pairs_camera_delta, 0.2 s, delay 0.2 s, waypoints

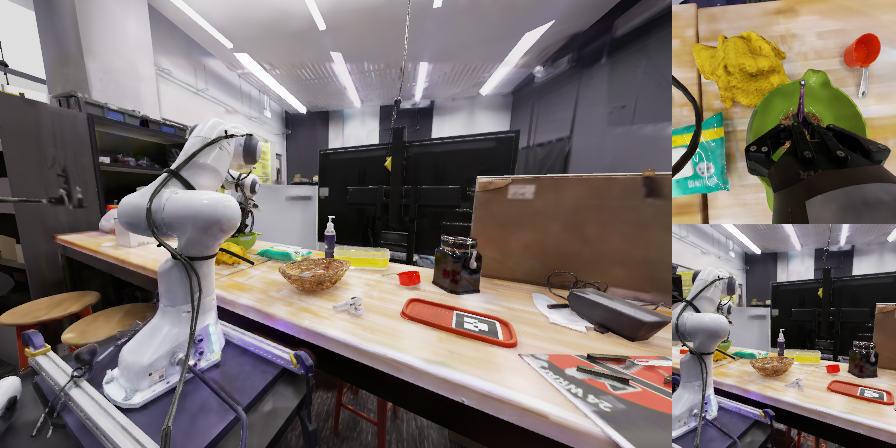R -522 74 1129, -20 95 -22, -85 -6 53, 16. Camera 306, 1 -99 -13

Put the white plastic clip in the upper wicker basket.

position x=-4 y=+5 z=+9 rotation rx=+1.0 ry=-0.1 rz=+0.7 grip=+16
